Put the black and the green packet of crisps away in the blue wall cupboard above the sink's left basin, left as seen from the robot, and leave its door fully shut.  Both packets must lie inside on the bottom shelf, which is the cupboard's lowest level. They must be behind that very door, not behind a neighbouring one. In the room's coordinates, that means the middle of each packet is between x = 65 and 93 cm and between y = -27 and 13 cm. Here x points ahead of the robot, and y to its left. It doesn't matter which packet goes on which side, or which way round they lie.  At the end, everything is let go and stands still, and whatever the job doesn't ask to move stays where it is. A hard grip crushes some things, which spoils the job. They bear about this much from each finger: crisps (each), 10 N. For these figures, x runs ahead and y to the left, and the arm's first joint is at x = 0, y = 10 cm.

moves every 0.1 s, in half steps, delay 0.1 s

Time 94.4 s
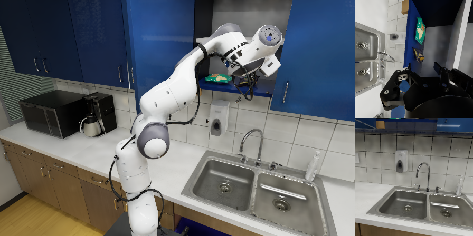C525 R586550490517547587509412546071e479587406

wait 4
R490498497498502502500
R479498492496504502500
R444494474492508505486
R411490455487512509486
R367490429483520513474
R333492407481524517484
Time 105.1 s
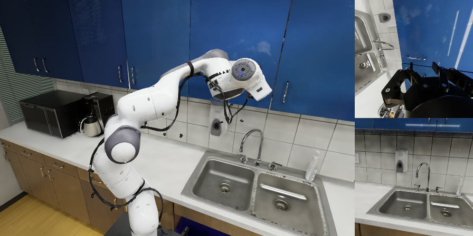C525 R594563478547535581518406530062e456586399

hold
hold
R504498500
R504498500
R504498500
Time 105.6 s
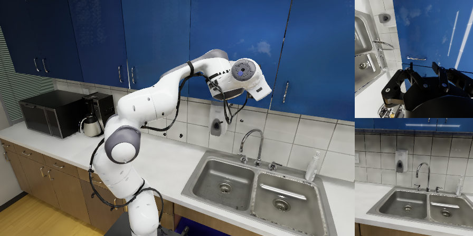C525 R594563478547535581518406530062e456586399

hold
hold
hold
hold
hold
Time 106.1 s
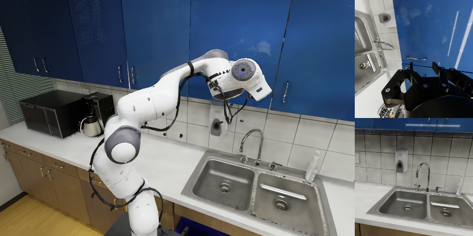C525 R594563478547535581518406530062e456586399

hold
hold
hold
hold
hold
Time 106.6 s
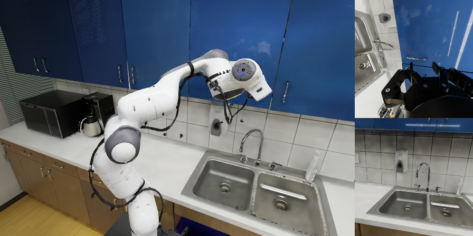C525 R594564478547535581518406530062e456586399

done
